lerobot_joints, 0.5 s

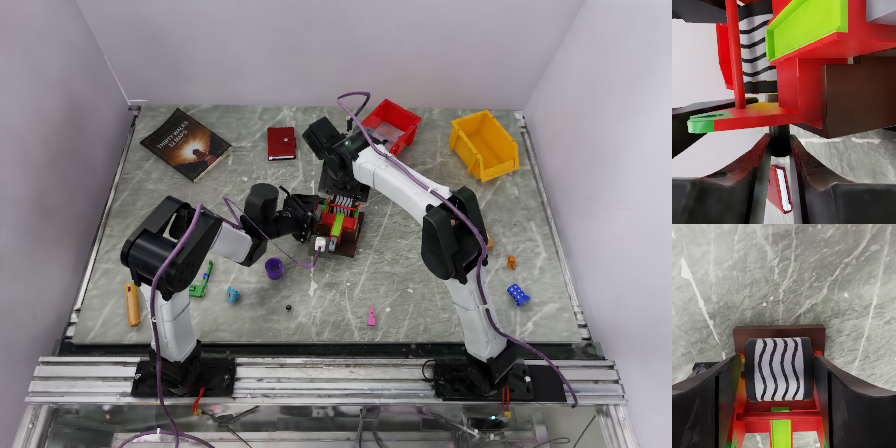R joints 40 129 116 -58 25 50, 410 -23 92, 50 -13 -85, -24 -97 0, 61. L joints -27 108 40 44 29 90, 395 47 68, 50 -80 -34, -36 17 -92, 16. Camera -200 28 953, 52 -3 -85, 0 -100 3
{"right_j1.pos": 40.0, "right_j2.pos": 129.2, "right_j3.pos": 116.3, "right_j4.pos": -57.9, "right_j5.pos": 25.0, "right_j6.pos": 49.7, "right_grip.pos": 67, "left_j1.pos": -26.5, "left_j2.pos": 107.9, "left_j3.pos": 40.0, "left_j4.pos": 44.2, "left_j5.pos": 29.2, "left_j6.pos": 90.4, "left_grip.pos": 17}

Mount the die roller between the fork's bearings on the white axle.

{"right_j1.pos": 40.0, "right_j2.pos": 129.1, "right_j3.pos": 116.0, "right_j4.pos": -57.9, "right_j5.pos": 25.0, "right_j6.pos": 49.7, "right_grip.pos": 65, "left_j1.pos": -28.0, "left_j2.pos": 108.5, "left_j3.pos": 40.2, "left_j4.pos": 44.7, "left_j5.pos": 26.9, "left_j6.pos": 89.3, "left_grip.pos": 0}
